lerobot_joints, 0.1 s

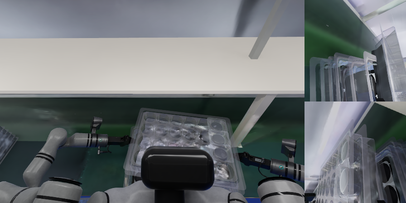R joints -13 85 -59 -69 -69 -102 162, 240 -322 179, 48 76 -44, -6 -47 -88, 0. L joints -7 -81 99 86 61 70 -174, 309 127 178, 21 -88 -43, -9 -45 89, 0. Camera -51 31 838, 69 1 -72, 1 -100 -1
{"right_j1.pos": -13.3, "right_j2.pos": 85.5, "right_j3.pos": -59.0, "right_j4.pos": -69.1, "right_j5.pos": -69.3, "right_j6.pos": -102.4, "right_j7.pos": 162.2, "right_grip.pos": 0, "left_j1.pos": -7.4, "left_j2.pos": -81.1, "left_j3.pos": 98.6, "left_j4.pos": 85.6, "left_j5.pos": 60.6, "left_j6.pos": 69.7, "left_j7.pos": -174.3, "left_grip.pos": 0}

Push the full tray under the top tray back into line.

{"right_j1.pos": -14.2, "right_j2.pos": 86.2, "right_j3.pos": -58.9, "right_j4.pos": -72.1, "right_j5.pos": -68.9, "right_j6.pos": -101.8, "right_j7.pos": 164.1, "right_grip.pos": 0, "left_j1.pos": -7.1, "left_j2.pos": -81.3, "left_j3.pos": 98.7, "left_j4.pos": 87.3, "left_j5.pos": 61.2, "left_j6.pos": 68.6, "left_j7.pos": -175.5, "left_grip.pos": 0}
